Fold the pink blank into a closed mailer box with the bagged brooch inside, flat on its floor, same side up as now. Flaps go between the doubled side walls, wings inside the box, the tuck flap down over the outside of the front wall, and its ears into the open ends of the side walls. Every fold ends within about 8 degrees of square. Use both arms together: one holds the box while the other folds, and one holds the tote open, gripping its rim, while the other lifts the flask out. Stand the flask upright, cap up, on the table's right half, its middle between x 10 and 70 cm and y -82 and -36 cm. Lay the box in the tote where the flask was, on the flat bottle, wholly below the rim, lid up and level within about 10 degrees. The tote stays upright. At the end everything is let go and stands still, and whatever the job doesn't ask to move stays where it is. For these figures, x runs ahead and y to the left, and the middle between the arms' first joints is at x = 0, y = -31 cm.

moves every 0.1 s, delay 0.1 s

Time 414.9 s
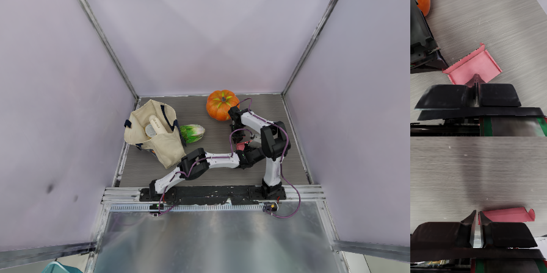C560 R542729369500600506600500503010 L562726355532553579593500462000

R500500499499500500510 L500501496
R500500499499500500508 L500501497
L500501497
L501501496
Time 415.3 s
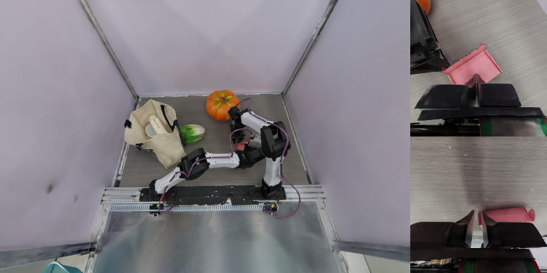C560 R542729369500600506600500503019 L562726355532553579593500462000

L501501496
L501501496
L500501496
L500501497
L500501497
L501501496
L501501496
L501501496
L501501497
R498500501500495500500 L500501497
R497500501500491500500 L501501496
R496500501500487500500 L501501496
R494500501500483500500 L501501496
R495501500499486500490 L500501497
R496501499499490500490 L501501496
